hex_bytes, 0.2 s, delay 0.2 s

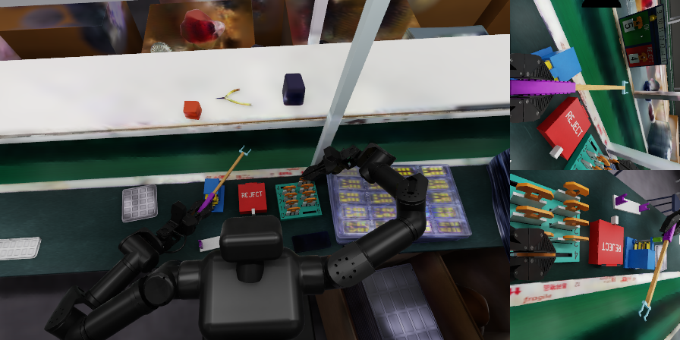R 206 1164 574, -71 70 -9, -12 0 99, 5. L -219 1135 435, 43 54 72, 86 1 -52, 20. Camera 1274, -1 89 46, 100 2 0

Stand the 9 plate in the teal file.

7E97FE812800800800FFF800800800800800800FFF
